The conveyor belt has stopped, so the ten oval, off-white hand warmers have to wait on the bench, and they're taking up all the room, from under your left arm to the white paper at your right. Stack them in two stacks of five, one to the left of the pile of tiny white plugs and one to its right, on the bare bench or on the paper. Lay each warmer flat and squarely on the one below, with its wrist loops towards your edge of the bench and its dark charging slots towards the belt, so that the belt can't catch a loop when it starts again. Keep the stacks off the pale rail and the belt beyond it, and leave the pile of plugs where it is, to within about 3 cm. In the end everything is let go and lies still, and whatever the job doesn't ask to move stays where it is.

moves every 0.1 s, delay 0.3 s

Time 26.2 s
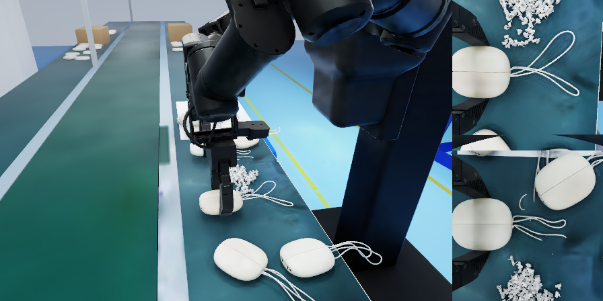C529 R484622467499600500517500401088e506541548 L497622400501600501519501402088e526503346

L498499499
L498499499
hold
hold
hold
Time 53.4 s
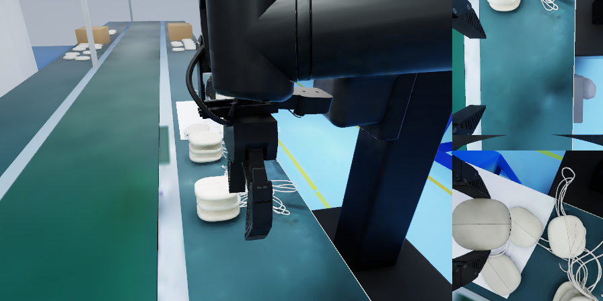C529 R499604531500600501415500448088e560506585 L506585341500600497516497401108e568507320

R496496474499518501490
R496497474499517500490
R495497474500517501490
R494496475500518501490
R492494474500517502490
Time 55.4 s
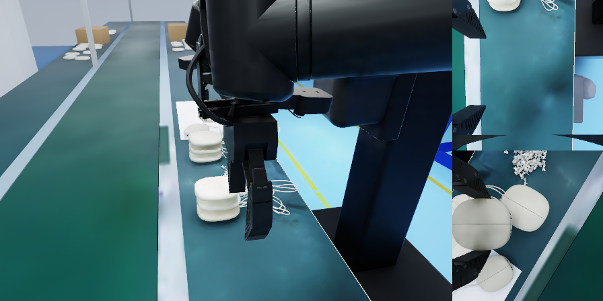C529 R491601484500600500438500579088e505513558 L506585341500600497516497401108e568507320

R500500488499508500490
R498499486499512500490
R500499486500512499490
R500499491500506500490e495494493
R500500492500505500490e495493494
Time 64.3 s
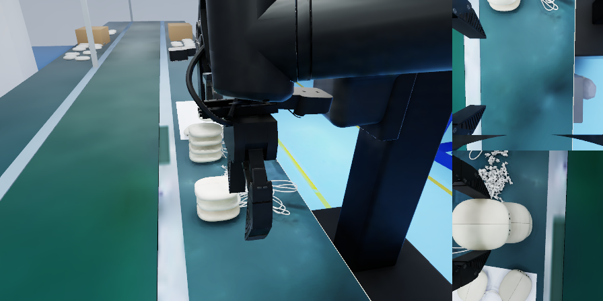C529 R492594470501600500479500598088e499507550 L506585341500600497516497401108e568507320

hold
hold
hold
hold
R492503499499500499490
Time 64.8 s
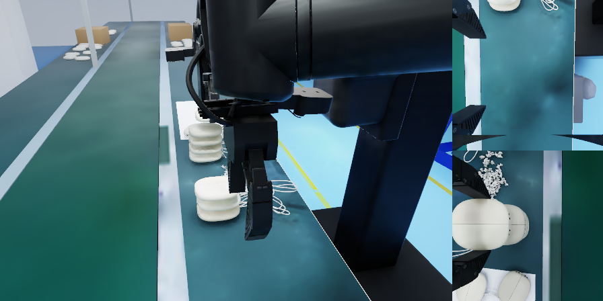C529 R490594468500600500482500598088e498507548 L506585341500600497516497401108e568507320

R484506497
R486509498
R493510499500499499490
R499509500
R499506500
R501504500500500500520
R500502500500500500520
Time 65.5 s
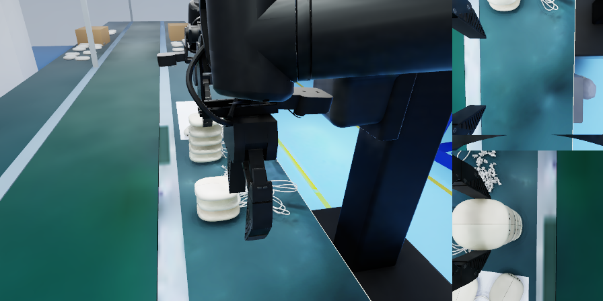C529 R485597468502600499482501598088e497508547 L506585341500600497516497401108e568507320

R501501500500500500517
R501501500500500500508
R503491506500496500500
R505480511500493500500
R506472519500487500500
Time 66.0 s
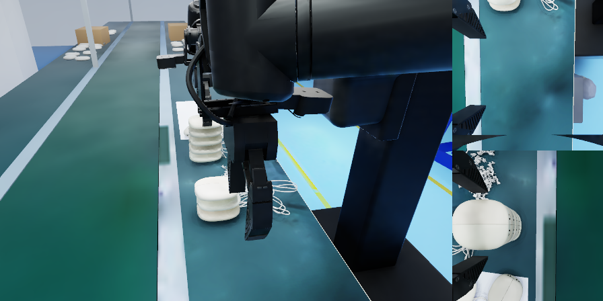C529 R485598467502600499482501598107e497508547 L506585341500600497516497401108e568507320

R508471525500482500500
R508480528500482501500
R509488528499482501500
R511494528499481500500
R510497529500481500500
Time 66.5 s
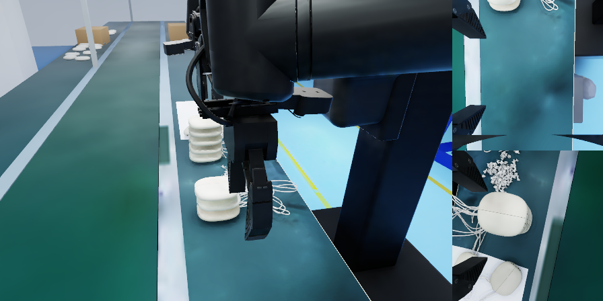C529 R489589476503600501460501592108e502504553 L506585341500600497516497401108e568507320

R510498528500481501500
R510498528500482501500
R510499528500482500500
R510499528500481500500
R511499528500481501500
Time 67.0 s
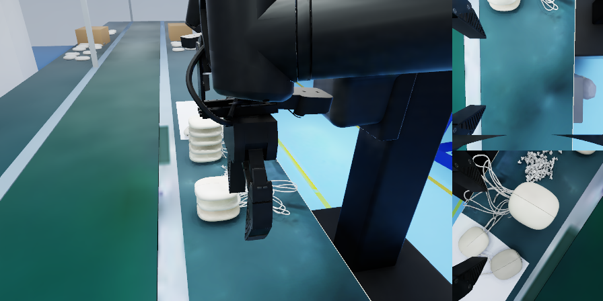C529 R495587491502600501430501572108e509504563 L506585341500600497516497401108e568507320

R512500528500481500500
R512501528500481500500
R511503528500481501500e524498517
R511512527500482501500e531494519
R508517527500482502500
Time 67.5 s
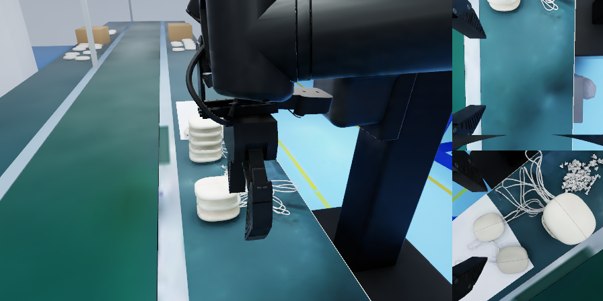C529 R501587508502600502408501539108e519505571 L506585341500600497516497401108e568507320

R508515521500486501500e536508519
R508523515500489500500e531514515
R507532511500492500500e525517511
R511537508500494499500
R514528506500496497500
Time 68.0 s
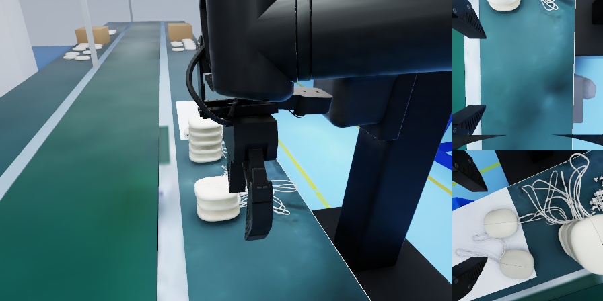C529 R503593517500600502402500519108e530507577 L506585341500600497516497401108e568507320

R511523503500499497500
R505521501
R505519501
R503515501
R502512501500499499500
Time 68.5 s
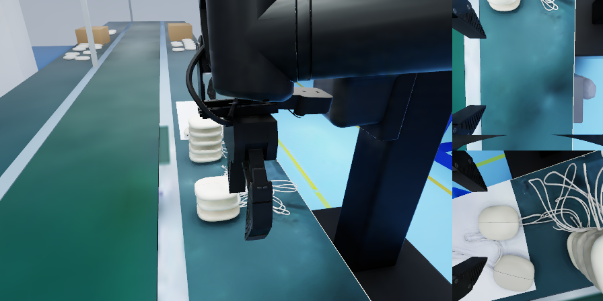C529 R505607519499600502401499512108e537512580 L506585341500600497516497401108e568507320

R501510501
R503509501
R502508501
R501508500
R501508500
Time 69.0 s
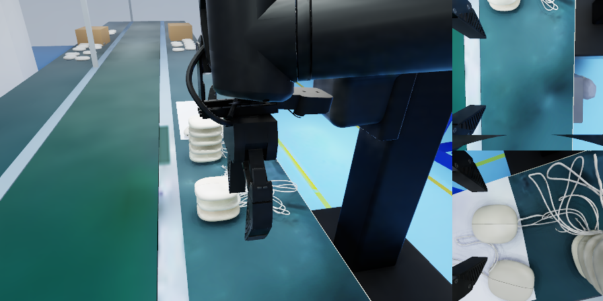C529 R506613520500600502401500511108e536513580 L506585341500600497516497401108e568507320

R502505500
R502502501
hold
hold
hold
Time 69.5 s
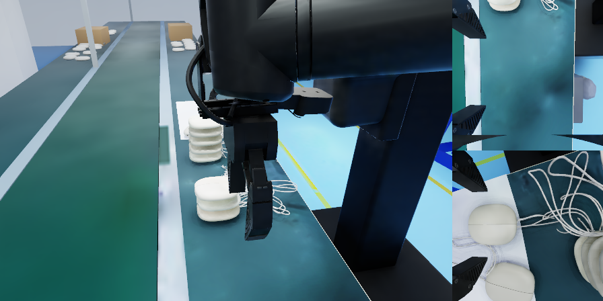C529 R506616520500600502401500511108e535514579 L506585341500600497516497401108e568507320

hold
R501510499499499500500
R500519499498499500500
R504523502499500499493
R503523502500500499493
R502517501500500500494
R501512501
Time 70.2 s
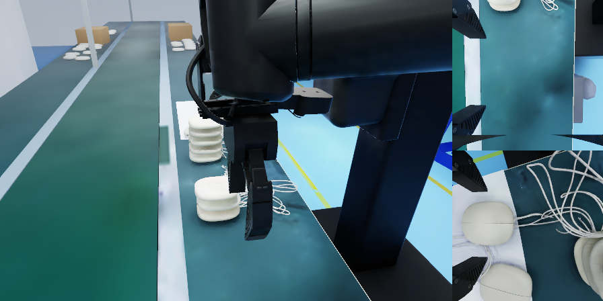C529 R506621519500600500400500510108e535515579 L506585341500600497516497401108e568507320

R501507501501500499472
R500504501501500499473
R499501501500500500478
R500500501500500500486
R500489499500499500486
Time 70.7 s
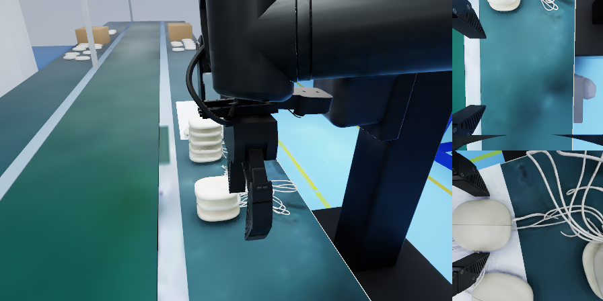C529 R506628520500600500401500510093e533516579 L506585341500600497516497401108e568507320

R499477497500499500486
R494460488499496502490
R493449483500493502490
R490448472499489502490
R487452464499485503490
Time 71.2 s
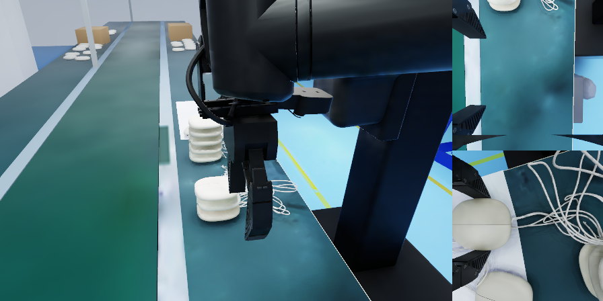C529 R507622519502600501400502508088e533515578 L506585341500600497516497401108e568507320

R487459458499482503490
R487464455499481503490
R489473459500483502490
R490480464500484502490
R492485470499487501490
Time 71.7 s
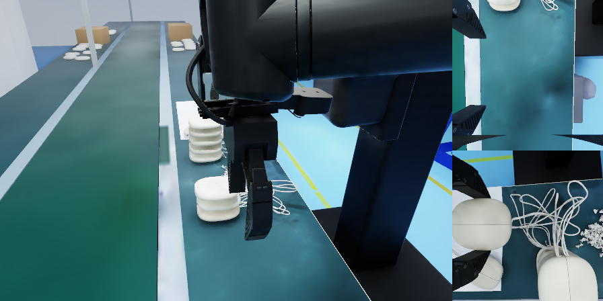C529 R505599503502600500401502485088e521508572 L506585341500600497516497401108e568507320

R492488469499487501490
R493490466500486501490e477474469
R494492470500487501490e482474471
R492494472501487502490
R493496468500486501490
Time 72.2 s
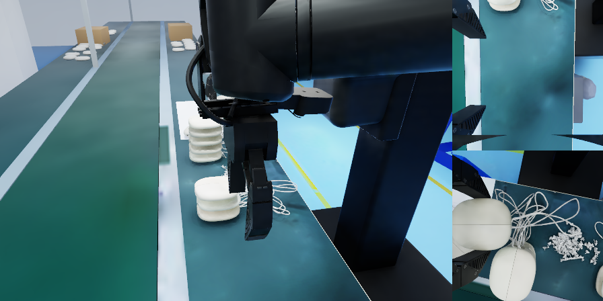C529 R503591486501600500409501459088e506500558 L506585341500600497516497401108e568507320

R495497471500488500490
R493498472500488501490
R494498467500486501490
R495498472500488501490
R494499472500488501490
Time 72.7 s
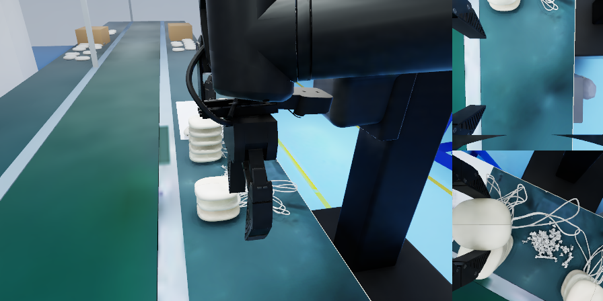C529 R500589468501600500422501437088e497491542 L506585341500600497516497401108e568507320

R493499468500486500490
R494499472500488500490
R494499472500488501490
R494499467500486501490
R494499471500488501490
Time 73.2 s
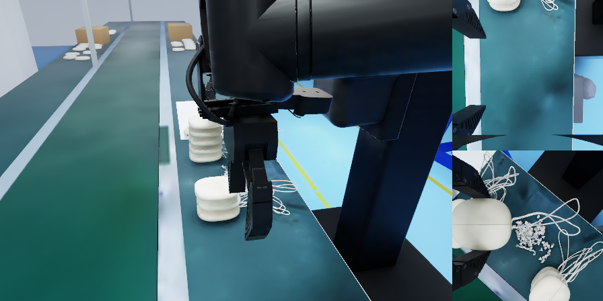C529 R498589454501600500438500422088e493488530 L506585341500600497516497401108e568507320

R494500472500488501490
R495500468500486500490
R495500472500488500490
R494500471500488501490
R495500467501486500490e496512474
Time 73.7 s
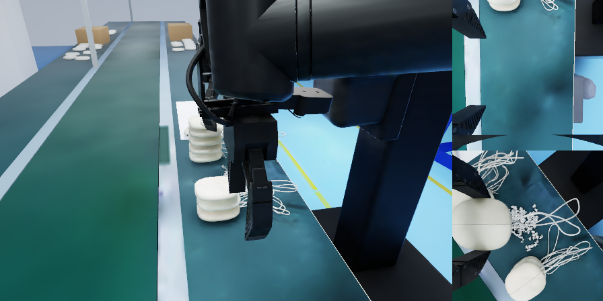C529 R496588439500600500458500409088e491487518 L506585341500600497516497401108e568507320

R496500471500488500490e496514479
R496501470499489500490
R495501466500486500490
R495501470500488500490
R495505471500489501490e499521478
